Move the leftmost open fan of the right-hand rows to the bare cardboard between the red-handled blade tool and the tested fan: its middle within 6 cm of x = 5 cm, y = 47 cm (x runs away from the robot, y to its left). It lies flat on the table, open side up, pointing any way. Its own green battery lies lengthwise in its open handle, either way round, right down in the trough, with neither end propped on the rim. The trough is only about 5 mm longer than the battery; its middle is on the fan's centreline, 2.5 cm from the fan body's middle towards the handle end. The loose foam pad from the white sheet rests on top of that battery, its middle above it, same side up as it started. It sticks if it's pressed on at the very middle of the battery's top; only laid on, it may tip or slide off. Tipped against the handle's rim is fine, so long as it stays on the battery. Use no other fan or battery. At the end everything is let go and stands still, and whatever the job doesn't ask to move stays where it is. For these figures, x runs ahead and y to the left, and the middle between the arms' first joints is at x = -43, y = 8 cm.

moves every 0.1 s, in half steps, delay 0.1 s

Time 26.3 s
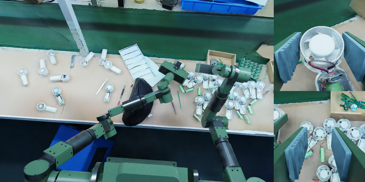C567 R591748383509587548598500482028e589761318 L564776409546554571583501445047e458758321

L451414485
L453412485
L473450492
L492490499
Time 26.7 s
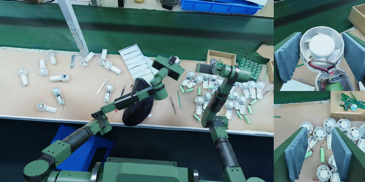C567 R591748383509587548598500482028e589761318 L554757406546553571584501445047e453757325

hold
hold
hold
L496500500e498506498
L484500499500500496490e493520490
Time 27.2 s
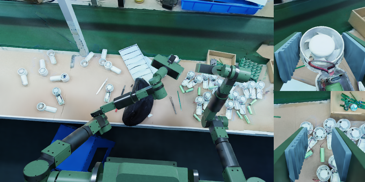C567 R591748383509587548598500482028e589761318 L554757406546553571584501445047e451759324

L464502498499496492490e485540479
L438504500499492490490e480556467
L412508502499490490490e475568456
L380516506497484488490e470578444
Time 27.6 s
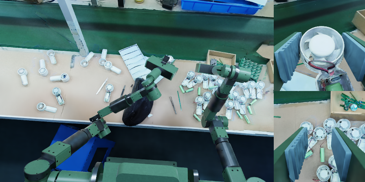C567 R591748383509587548598500482028e589761318 L544757406547550573585496448047e448767319

L350522506497478488490e467584430
L320532502499472492490e464586418
L291544494498466494490e461584406
L270554482498464498490e459578401
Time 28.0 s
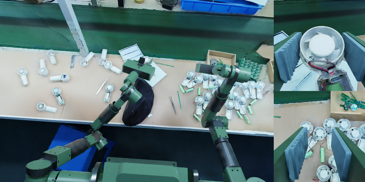C567 R591748383509587548598500482028e589761318 L509761407536548580593489464047e441783304

L255558465496460500490e458572393
L250562445494458504490e460560392
L262556426495460508490e463550394
L279548413495462510490e467540400
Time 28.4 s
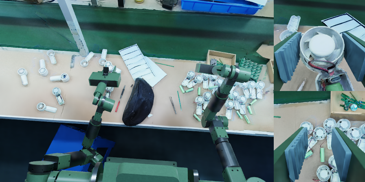C567 R591748383509587548598500482028e589761318 L450773396507550586600492497047e432798281

L309538411495468512490e472528410
L346528418495474510490e477520427
L389520433495480508490e482512445
L437510460496488504490e490506469
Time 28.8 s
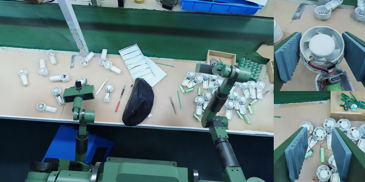C567 R591748383509587548598500482028e589761318 L418779381487553584599499516047e428803266

L477504484e497502486
L496500496
hold
hold
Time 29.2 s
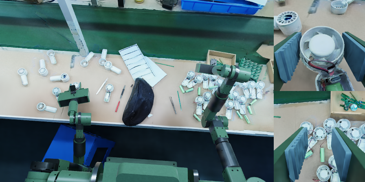C567 R591748383509587548598500482028e589761318 L413780377483554583598501520047e426804261

hold
L500522502e496504478
L500560502e488508443
L500570498e485508435
L500538496e492504464
L500510498
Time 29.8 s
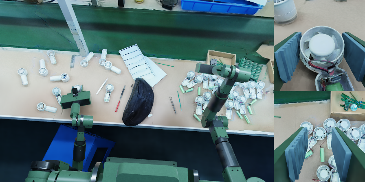C567 R591748383509587548598500482028e589761318 L413790377484554582598501519047e425805254

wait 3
L500500500
L500502500
L500506500
L500506498
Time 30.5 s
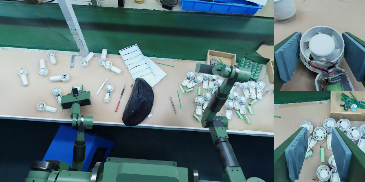C567 R591748383509587548598500482028e589761318 L413790378484553583598500519047e424805253

L500506498
L500504500e484502497
L500504500e482502497
L498506500
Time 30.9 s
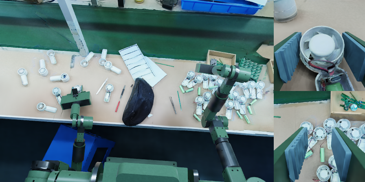C567 R591748383509587548598500482028e589761318 L413790377483553583598500519047e423805253

L500500500
L500500500
hold
hold
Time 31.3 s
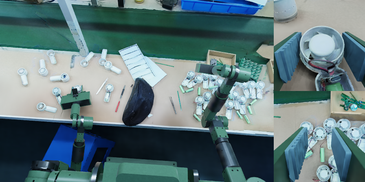C567 R591748383509587548598500482028e589761318 L413791377483553583598500519047e422805253

L500502500500500500520
L500500500500500500520
L500500500500500500510
hold
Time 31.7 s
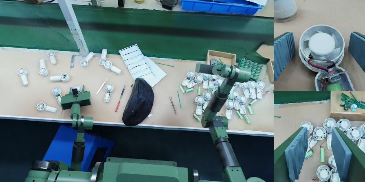C567 R591748383509587548598500482028e589761318 L413791377483553583598501519066e422805253

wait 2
L500466500
L500430500
L505408484
L507406463
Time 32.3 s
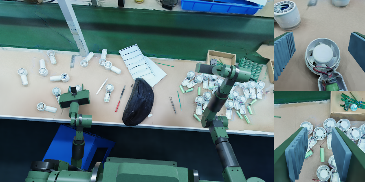C567 R591748383509587548598500482028e589761318 L413782376483554582598501519066e423805259

L504446476
L502486496e495500510
Le490502501
hold
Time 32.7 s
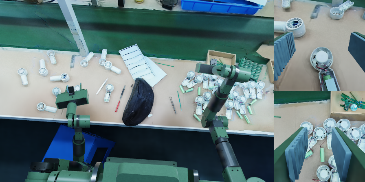C567 R591748383509587548598500482028e589761318 L413772372483553583598500520066e426803267

hold
hold
hold
hold
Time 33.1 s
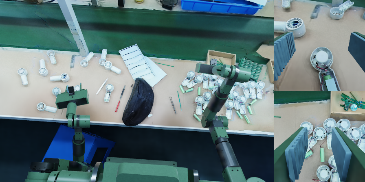C567 R591748383509587548598500482028e589761318 L413772372483553583598500520066e426803267

hold
hold
hold
hold
